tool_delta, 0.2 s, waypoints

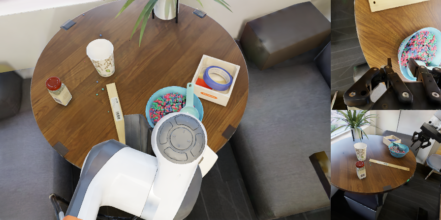R 15 669 254, -2 94 34, -6 -34 94, 40. Camera 791, 0 89 46, 100 0 0

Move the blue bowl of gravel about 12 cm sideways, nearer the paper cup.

R499501502500500500501
